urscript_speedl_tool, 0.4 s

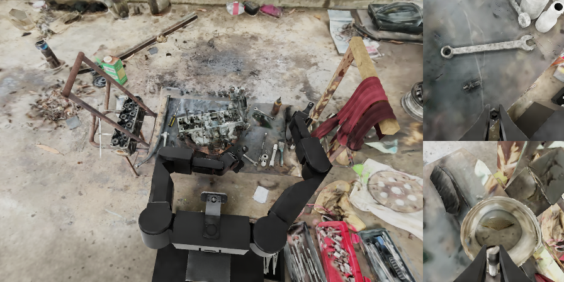R 526 1066 807, 37 82 44, 79 -2 -62, 13. L 164 1152 585, 40 85 34, 65 0 -76, 9. Camera 1205, 1 84 54, 100 -1 0

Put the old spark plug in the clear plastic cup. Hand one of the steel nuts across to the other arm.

speedl(in_tool([-0.005, -0.001, 0.047, 0.01, 0.03, 0.01]), a=5) # right
rq_move(255) # right
speedl(in_tool([-0.012, -0.007, 0.037, 0.00, 0.01, 0.00]), a=5) # left
rq_move(255) # left
